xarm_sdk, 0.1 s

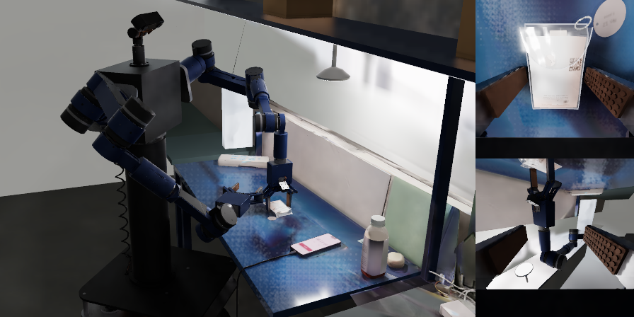R 420 -150 153, 5 100 0, -100 5 0, 74. L 469 30 6, -1 1 -100, -74 -67 0, 74. Camera 935 -1677 843, -32 88 -34, 94 34 0
right.set_servo_cartesian([420.0, -149.6, 153.4, 37.2, 89.9, 124.5])
right.set_gripper_position(829)
left.set_servo_cartesian([469.4, 30.0, 6.0, -179.9, 0.8, -47.9])
left.set_gripper_position(829)

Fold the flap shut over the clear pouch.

right.set_servo_cartesian([420.2, -149.6, 153.3, 37.1, 89.9, 124.4])
right.set_gripper_position(850)
left.set_gripper_position(850)
